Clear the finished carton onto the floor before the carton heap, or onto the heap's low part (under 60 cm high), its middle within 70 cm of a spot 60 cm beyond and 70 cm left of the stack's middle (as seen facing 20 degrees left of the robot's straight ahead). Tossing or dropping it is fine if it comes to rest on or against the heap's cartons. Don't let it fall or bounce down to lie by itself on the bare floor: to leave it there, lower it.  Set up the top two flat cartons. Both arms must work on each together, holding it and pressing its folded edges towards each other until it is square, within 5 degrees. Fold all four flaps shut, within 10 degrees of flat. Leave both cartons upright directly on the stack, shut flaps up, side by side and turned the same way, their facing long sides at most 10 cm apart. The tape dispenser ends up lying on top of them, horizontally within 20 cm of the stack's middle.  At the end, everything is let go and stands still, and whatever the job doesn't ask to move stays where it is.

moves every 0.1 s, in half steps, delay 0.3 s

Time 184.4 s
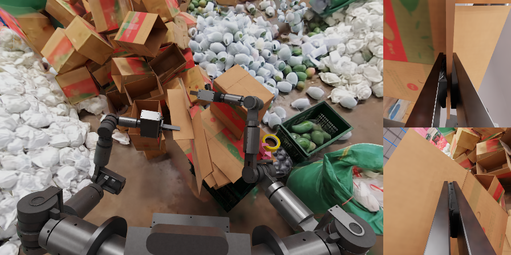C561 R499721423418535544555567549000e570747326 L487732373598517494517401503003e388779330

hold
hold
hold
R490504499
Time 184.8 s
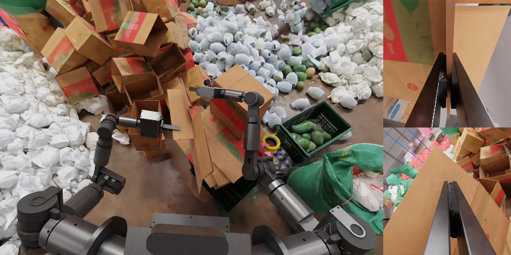C561 R499718423417534544555566551000e569743327 L487732373598517494517401503003e388779330

R478508495
R476508495
R476508495
R474508493e506508500
R476508493e510510503
R480512497
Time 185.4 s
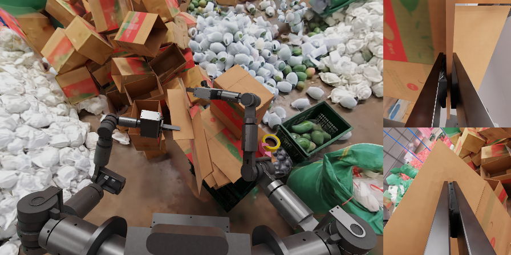C561 R494719422417534544555566551000e568744326 L487732373598517494517401503003e388779330

R476510495
R476510495
R478512495
R478514495
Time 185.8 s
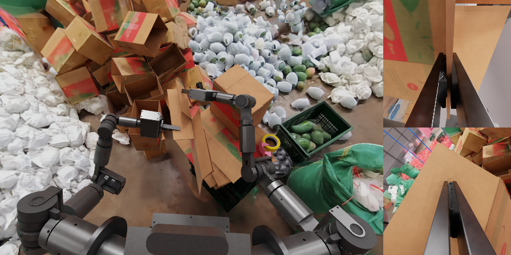C561 R488721421417534544555566551000e568745326 L487732373598517494517401503003e388779330

R480514495e508510502
R482518495e510512501
R484522499
R484520497
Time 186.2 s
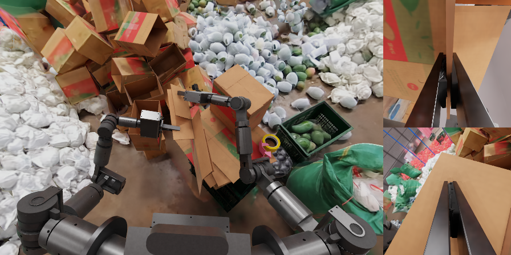C561 R483723420417534544554566551000e567746324 L487732373598517494517401503003e388779330

R492510496
hold
R529466484
R558432469
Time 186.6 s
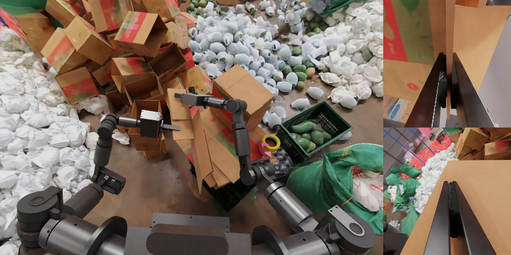C561 R480727419417534544555566551000e567747324 L487732373598517494517401503003e388779330

R537458484
R508492500e512504507
Re510504505
hold
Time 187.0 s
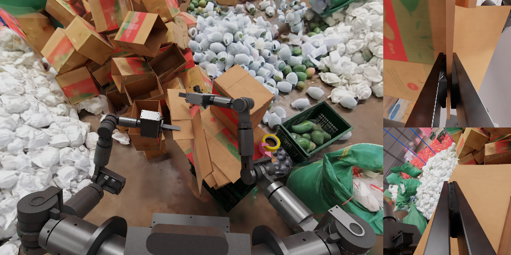C561 R487719415417534544555566551000e568747325 L487732373598517494517401503003e388779330

hold
hold
hold
hold
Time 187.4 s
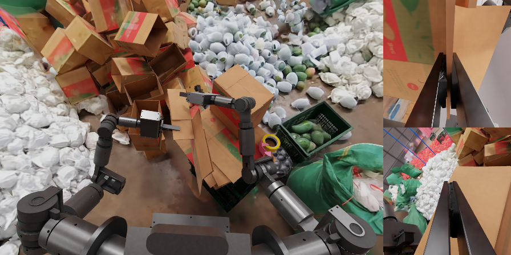C561 R488719415417534544555566551000e571749325 L487732373598517494517401503003e388779330

R512500505502502502500e506508500
R543502518506508502500e524526501
R582508528514514501500e546548499
R610512526520516501500e568570494
R623518513524518499500e585580487
R626518493528518496500e597586479
R614520468528512494500e603584470
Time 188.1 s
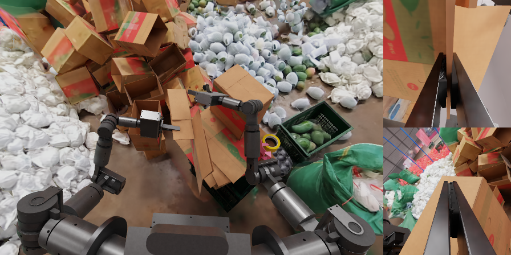C561 R504719420421528555558562553000e580758324 L487732373598517494517401503003e388779330

R593522447528506490500e604576462
R571524434525504489500e600564460
R548524429521500489500e586552461
R529520438516496491500e564536468
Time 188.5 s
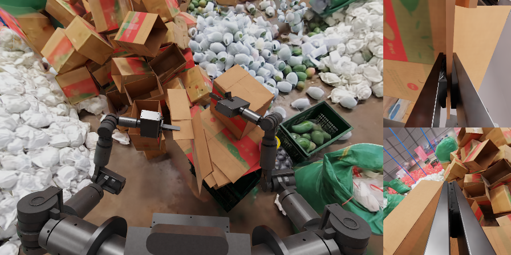C561 R528722413427516567565547560000e600774319 L487732373598517494517401503003e388779330

R514514463508498494500e539518482
R505508488e514506493
hold
hold
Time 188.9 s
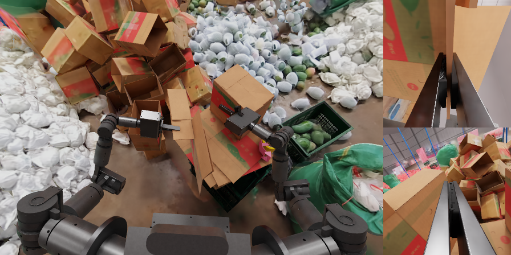C561 R535725401428513568567535565000e614783313 L487732373598517494517401503003e388779330

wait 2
R498506498502500500500e502506492
R494522492508502500500e504520470
R489542483512504497500e507536444
R484560469516506497500e510548419
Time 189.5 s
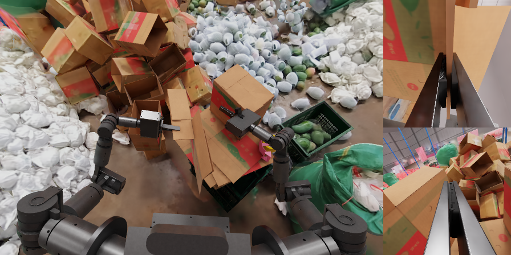C561 R535726400428512568568534565000e616785309 L487732373598517494517401503003e388779330

R483568453522508497500e516554397
R485574437524508495500e520552381
R486570423524508495500e521544373
R489560410524508495500e523534369
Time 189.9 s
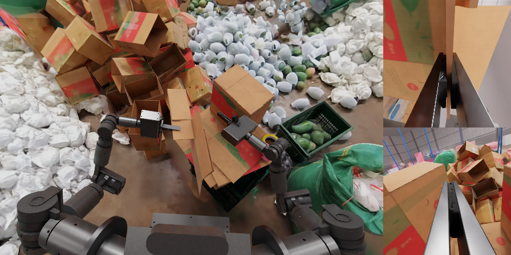C561 R533737394432503573572523566000e618793294 L487732373598517494517401503003e388779330

R493546404524506495500e523524373
R497534406520506497500e522514383
R499524416516506497500e521506399
R500514434512504497500e516500425
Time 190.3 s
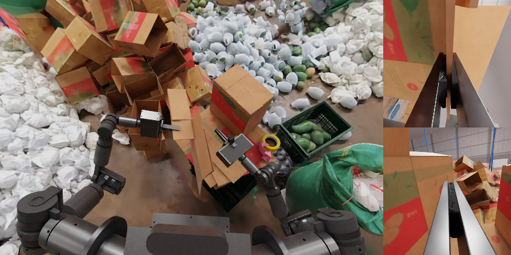C561 R531748376437490577576507564000e623801268 L487732373598517494517401503003e388779330

R502506462508502500500e510498455
R499504486e503500484
R498504498
hold
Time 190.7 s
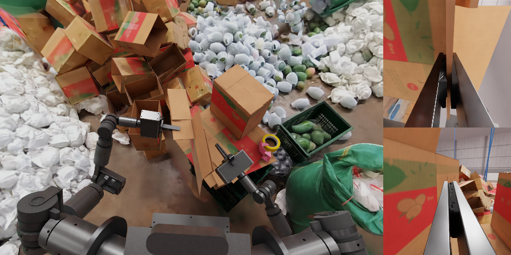C561 R531750362439482577579500562000e626802251 L487732373598517494517401503003e388779330

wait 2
L499502516500494500498e500500500
L489506559500478502498e496502498
L473506602498460502498e492504496
L457504623498452500498e490506495
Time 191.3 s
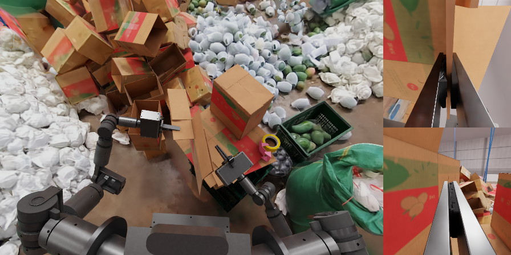C561 R531751361439482577579500562000e627802249 L487732374599516496517401503003e388779330

L444500619500452500498e490506495
L445494597502460500498e492504496
L463494558502476498498e494502498
L485498521500490498498e498502498
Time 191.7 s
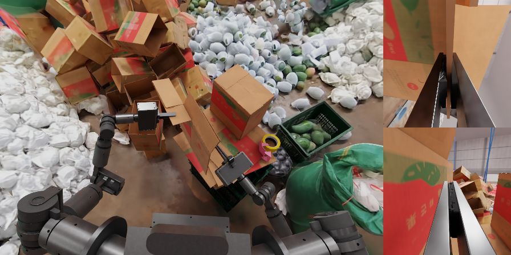C561 R531751361439482577579500562000e627802249 L478732400594517530515402509003e387780329

hold
hold
hold
hold
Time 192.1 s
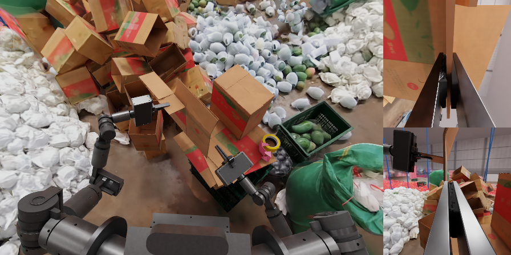C561 R531751361439482577579500562000e626802249 L473732407590516541513401510003e386781328

R492500492 L504500500
R483500483 L508500500
R481500483 L508500500
R480500493 L510500501
R478500499e465498490 L512500501
R483498511e470500502 L510498501
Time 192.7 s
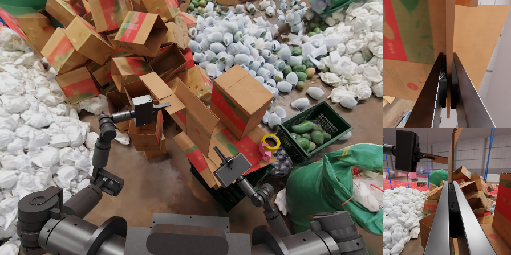C561 R528751359439482577579500562000e623802247 L474732407590516541513401510003e386781328

R487500523 L508498502
R491498525 L508500500
R491498523 L508500500
R489500525 L508500502
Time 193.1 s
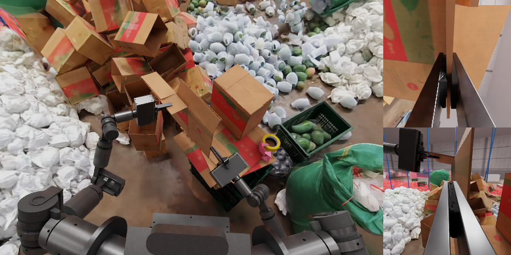C561 R524751361439482577579500562000e618802247 L476732408590516541513401510003e388780328

R489500525 L508500502
R491498525 L508500500
R491498525 L508498500
R489498523 L508498502
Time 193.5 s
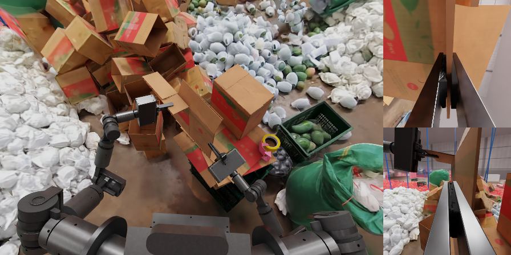C561 R522751366439482577579499562000e616802253 L478732408590516541513401510003e389780328

R503498520498500500500 L504500500
R519500515498500498500 L502500498
R525500515498500498500
R525500517496500498500 L502500498
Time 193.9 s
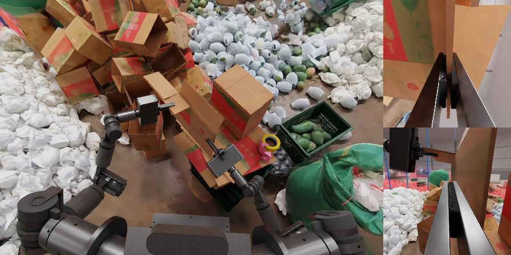C561 R521751371439483577579500562000e615802258 L480732408590516541513401510003e390780329

R523500517
R523498515498500498500 L502500498
R519500511
R519500511498500498500 L504500496
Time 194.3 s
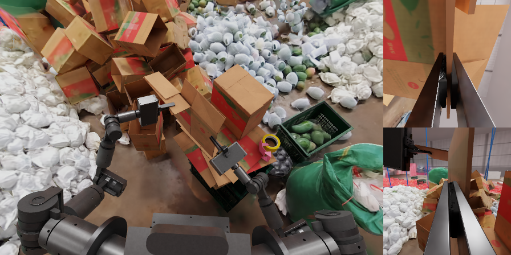C561 R526751374439485578579500562000e618802260 L480732408590516541513401510003e390780328

R523500513496500496500e504500506 L506500494
R525498515e504500506 L506500494
R525500515498500496500 L506500494
R517502509 L506500496
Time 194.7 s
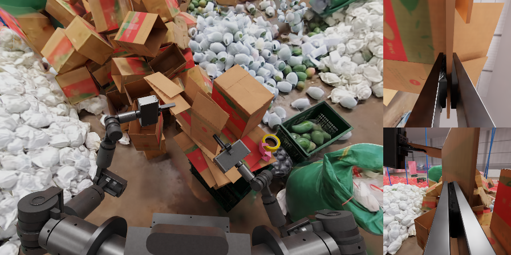C561 R531751377438489578578500562000e621802263 L481732407590516541513401510003e391780328

R519498509498500498500 L506500496
R523500513496498498500 L508500492
R525500515496500496500 L510502491
R525500515e505498510 L510502491
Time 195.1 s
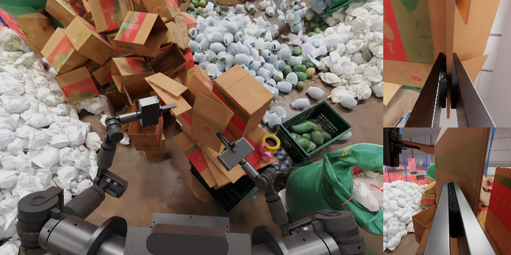C561 R535751379438492578578500563000e622802265 L482732406590516541513401510003e392780327

R517498509498500498500 L506500494
R517500509 L506500492
R523500513496500498500 L509500489
R525502515494498496500 L511502489
